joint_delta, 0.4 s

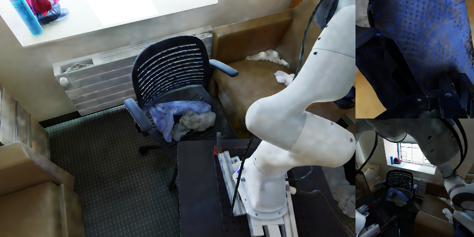R joints -33 43 -18 -101 20 146 -48, 442 -518 309, 5 -9 -100, 26 96 -7, 10. Camera -266 313 1147, 54 -3 -84, -6 -100 0

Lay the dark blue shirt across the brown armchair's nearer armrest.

R500514501520494475500535
